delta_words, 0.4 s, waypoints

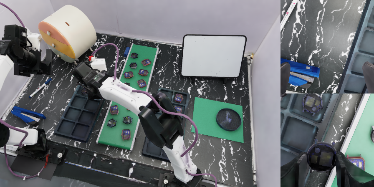R -170 774 516, -10 78 62, 99 4 12, 36. L -410 690 559, -1 86 52, 100 0 1, 89. Camera 888, 0 83 55, 100 0 0

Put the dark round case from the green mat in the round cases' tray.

R left 59 down 14 away 11 tipaway 2 cw 12 tipright 1 close 13 L tipaway 0
